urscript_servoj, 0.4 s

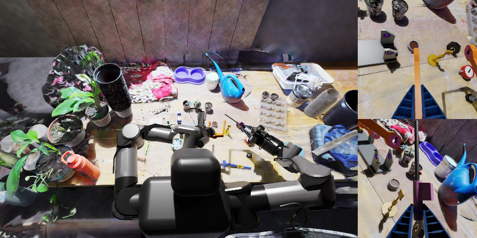R joints -34 -112 72 -101 134 41 95, 424 -381 170, 77 53 -36, 64 -57 52, 13. L joints -96 28 -69 -108 50 73 -13, 402 -161 182, 56 -42 -72, -19 -91 38, 8. Camera -89 27 1154, 51 -2 -86, -3 -100 1
servoj([-0.5873, -1.9571, 1.2533, -1.7585, 2.3356, 0.7141, 1.6620]) # right
rq_move(221) # right
servoj([-1.6753, 0.4858, -1.1962, -1.8792, 0.8680, 1.2678, -0.2306]) # left
rq_move(235) # left

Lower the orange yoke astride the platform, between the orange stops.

servoj([-0.6265, -1.9854, 1.2479, -2.0997, 1.9383, 0.4327, 1.4035]) # right
rq_move(255) # right
servoj([-1.5357, 0.7441, -1.0206, -1.9916, 1.1286, 1.3335, -0.3946]) # left
rq_move(255) # left
